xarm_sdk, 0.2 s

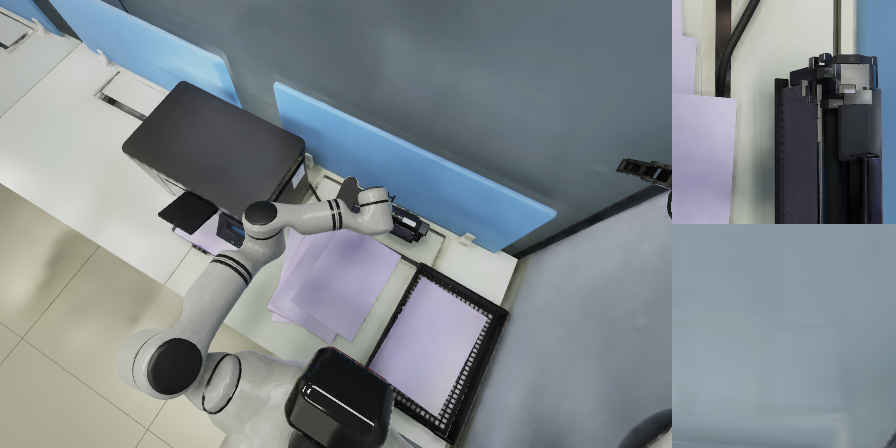R 526 -232 604, 62 9 -78, 13 -99 -1, 62. L 518 91 119, 42 0 -91, 91 1 42, 18. Camera 132 38 1003, 29 16 -94, 49 -87 0
right.set_servo_cartesian([525.9, -231.9, 604.0, -179.3, -38.5, 6.9])
right.set_gripper_position(850)
left.set_servo_cartesian([517.8, 90.9, 118.5, 155.0, 0.3, 90.6])
left.set_gripper_position(246)

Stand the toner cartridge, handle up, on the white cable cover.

left.set_servo_cartesian([516.8, 87.0, 90.1, 155.1, 0.0, 90.1])
left.set_gripper_position(0)
